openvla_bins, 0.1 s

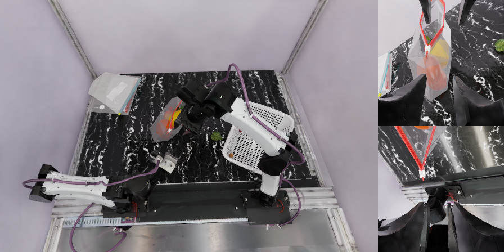R -29 12 762, -36 22 91, 81 56 18, 36. L -84 82 768, 43 -77 47, 82 55 15, 35. Camera 954, 0 -51 -86

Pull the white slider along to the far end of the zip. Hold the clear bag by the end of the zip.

128 128 128 128 128 128 101 128 128 128 128 128 128 102
